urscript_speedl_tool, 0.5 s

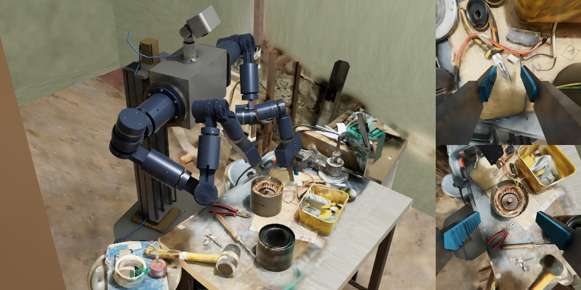R 127 1076 1437, 37 91 20, 47 0 -88, 81. L 307 1235 1590, 22 96 -15, -49 -2 -87, 36. Base. Head 5 58. Camera 1295, 0 56 83, 100 0 0

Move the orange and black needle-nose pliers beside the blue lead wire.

speedl(in_tool([0.000, 0.000, 0.000, 0.00, 0.00, 0.00]), a=5) # right
rq_move(33) # right
speedl(in_tool([0.004, -0.023, -0.005, 0.20, 0.03, -0.56]), a=5) # left
rq_move(156) # left
set_base([0.000, 0.000, 0.000])
set_head([0.00, 0.00])
